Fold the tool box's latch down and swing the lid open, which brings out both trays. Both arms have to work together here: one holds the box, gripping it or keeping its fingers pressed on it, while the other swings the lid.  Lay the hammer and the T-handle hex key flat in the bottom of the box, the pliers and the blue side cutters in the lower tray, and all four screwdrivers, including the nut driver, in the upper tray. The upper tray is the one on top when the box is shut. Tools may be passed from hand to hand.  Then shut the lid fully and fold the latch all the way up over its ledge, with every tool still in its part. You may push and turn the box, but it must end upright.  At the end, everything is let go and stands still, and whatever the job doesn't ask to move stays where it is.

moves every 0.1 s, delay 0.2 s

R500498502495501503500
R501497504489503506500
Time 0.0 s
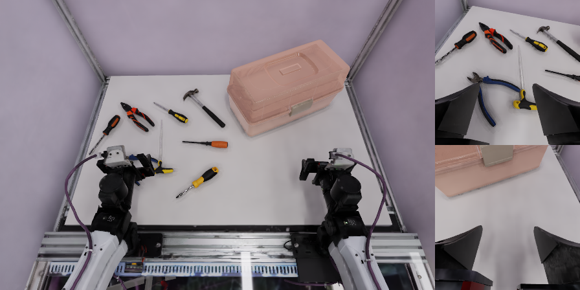C559 R580688347504521598600500496091 L426685350492515598599489510092

R501488514477507515500
R502471525470511522500
R502457544467516531500
R500458555465519538500
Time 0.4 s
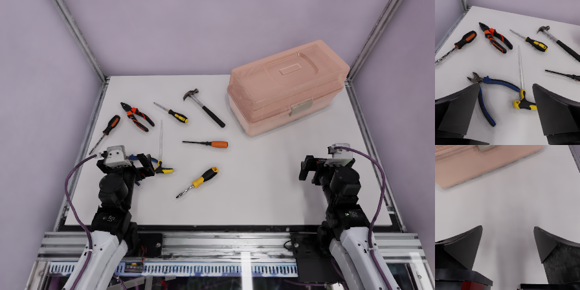C559 R581689350506543590599507491091 L426685350492515598599489510092

R497464561466522544500
R494469563466525548500
R491475559470529549460
R489480556472531549460
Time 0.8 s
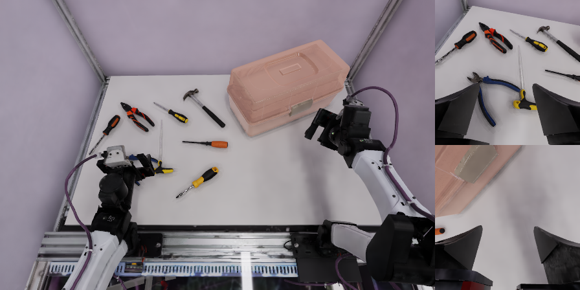C559 R584678372502573569587532463091 L426685350492515598599489510092

R487492541475530543464
R486497532478528538491
R487498519483522528495
R489494513488517521500
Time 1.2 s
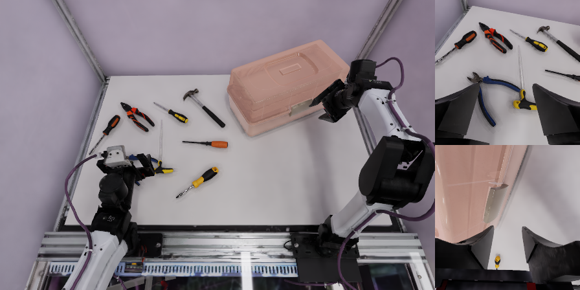C559 R583677392488585551555548432046 L426685350492515598599489510092

R493491506493511514500
R496488501497507509500
R498488500499504506500
R499488500500502504500
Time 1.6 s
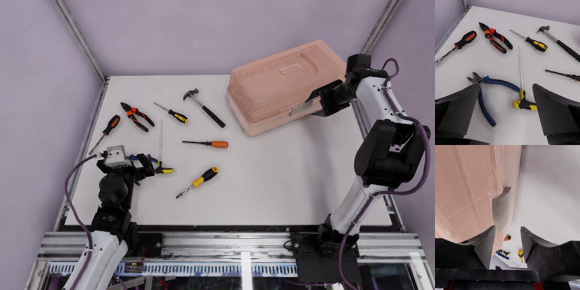C559 R581679395481588544538548421046 L426685350492515598599489510092

R499488501501502503500
R499488501
R500489502
R500492501
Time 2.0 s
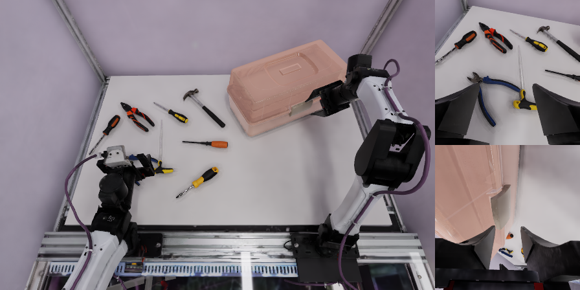C559 R580678395480588543536548420046 L426685350492515598599489510092

R500494500
R499497499
hold
hold
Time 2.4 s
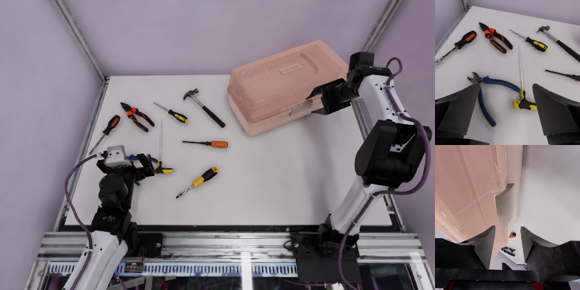C559 R580676395479587544534549420046 L426685350492515598599489510092

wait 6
R497501503499499499500
R494503506497499498500
R491508510495498497500
R488515513493498496500
R489528510491498497500
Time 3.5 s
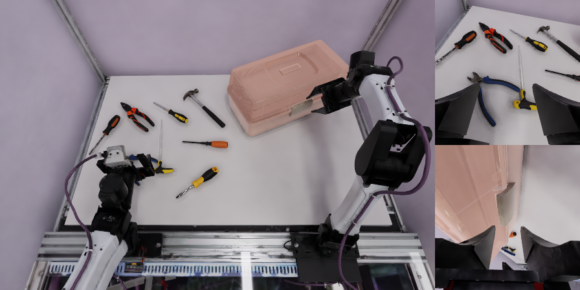C559 R580674396479587545534549420046 L426685350492515598599489510092

R492536505491500498500
R497535502493501498500
R499532503495501498500
R499533503495501498500
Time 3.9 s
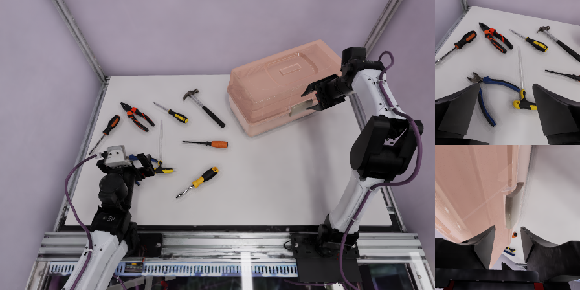C559 R577676399479588542537547420046 L426685350492515598599489510092

R498535503495500498500
R498533502495500499500
R498530501495500499500
R498526500495500499500
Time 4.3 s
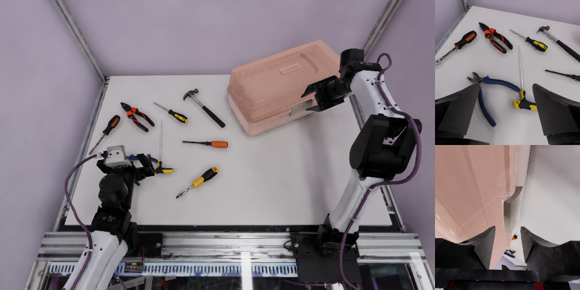C559 R577679400480588542537547419046 L426685350492515598599489510092

R498524500496500498500
R499525497496500499500
R501525494497500499500
R502521491
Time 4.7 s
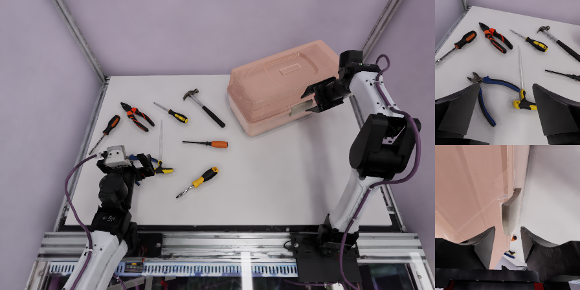C559 R577681400480589541537546419046 L426685350492515598599489510092

R504514491500500500500
R506507491502500500500
R507508487503500500500
R508510482505500502500
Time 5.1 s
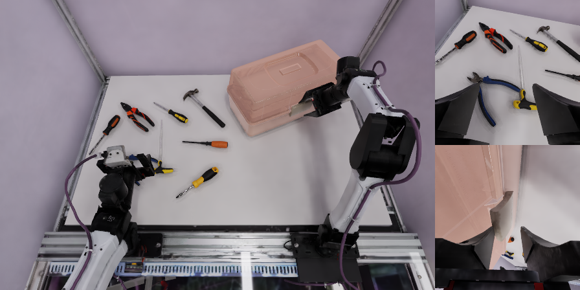C559 R577685398480589542536546419046 L426685350492515598599489510092

R510513478507500504500
R510515478510499506500
R508516482513499507500
R503514495517498508500
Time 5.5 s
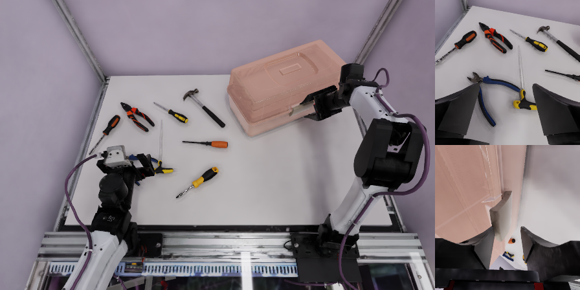C559 R579686394477583550533555424046 L426685350492515598599489510092

R497506507521497508500
R494494520523497507500
R493485527522498506500
R494481527520499505484
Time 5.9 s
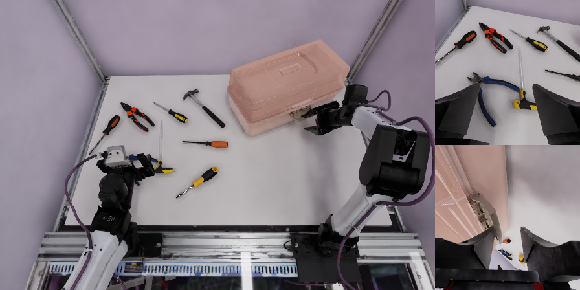C559 R579695391471576557529564429046 L426685350492515598599489510092

R494485524516499504484
R495493514510499504488
R496497509506499503500
R496500505504498502500
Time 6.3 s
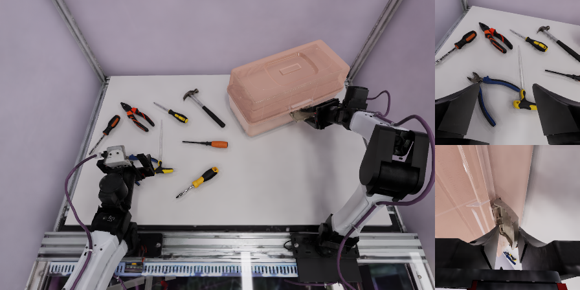C559 R578690397469566569526575440031 L426685350492515598599489510092

R496503503502498502500
R496504501502498502469
R496505501501499502469
R497505501501499501480
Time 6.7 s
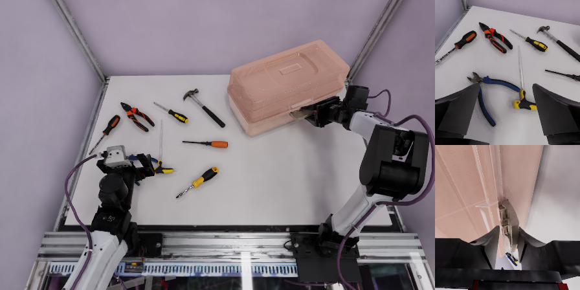C559 R578689398469564570526577442020 L426685350492515598599489510092

R497504501500499502491
R498504500499500502491
R498504500499500502491
R498504500
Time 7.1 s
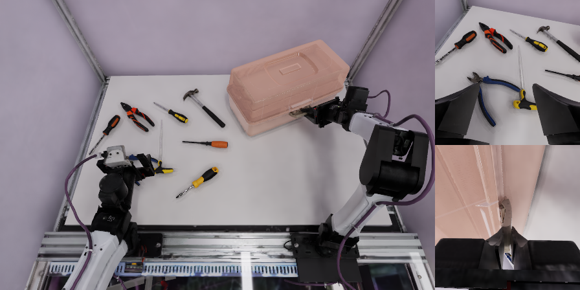C559 R578689399468562571526578443009 L426685350492515598599489510092

R498504500
R498504499
R498504498
R499504497
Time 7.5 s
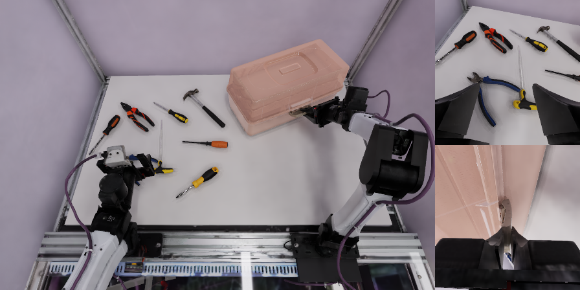C559 R578689399467561572526579445009 L426685350492515598599489510092

R499504497
R499504497
R499504497
R499504497
R499504497
R499504497
R499504497
R499504497
R501504493
R504504488
R509504475
R514504463497500500491
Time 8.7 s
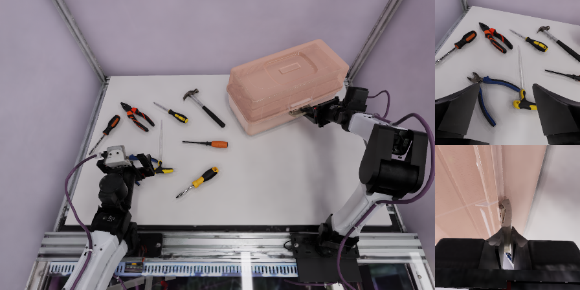C559 R578689399467561572526580445009 L426685350492515598599489510092

R519504451496500499491
R523503443494499498491
R526503440494499498491
R526502441495500498491
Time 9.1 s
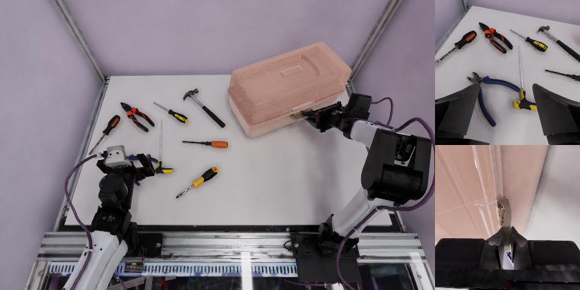C559 R580690392466558574524581447009 L426685350492515598599489510092

R526501441495500498491
R525500441496500499491
R523499442496500499491
R522498443497499499492
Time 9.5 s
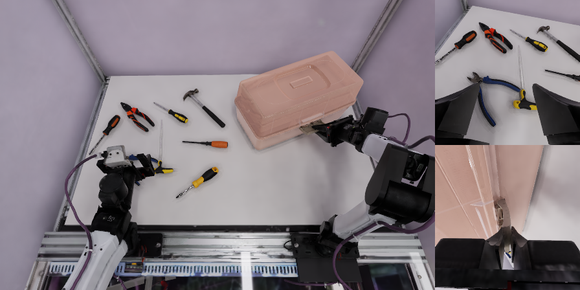C559 R587691377467560573524580445009 L426685350492515598599489510092

R520498443
R518498443498499499492
R515498442
R512497441498500499492
